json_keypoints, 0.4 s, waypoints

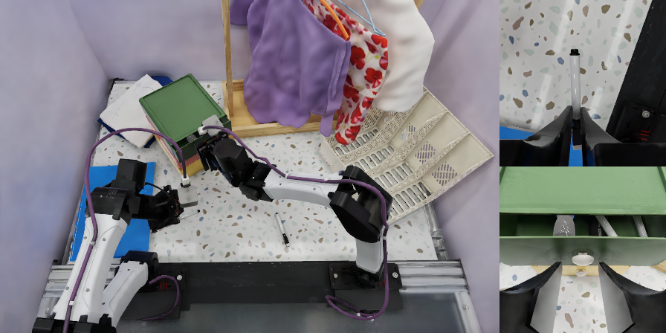R 339 143 184, 80 55 -26, 57 -82 3, 43. L 133 214 153, 19 -60 -78, -95 -30 1, 9. Camera -157 31 973, 48 -1 -88, -1 -100 1
{"right": {"points": [243.7, 77.5, 215.6, 321.1, 168.9, 183.1, 357.2, 117.2, 184.8]}, "left": {"points": [110.7, 286.7, 245.7, 119.0, 210.0, 152.6, 147.1, 219.0, 152.4]}}

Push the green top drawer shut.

{"right": {"points": [258.3, 85.6, 227.0, 335.9, 178.5, 199.2, 372.7, 125.6, 199.9]}, "left": {"points": [110.8, 286.7, 245.7, 123.5, 211.3, 152.6, 142.5, 217.3, 152.5]}}
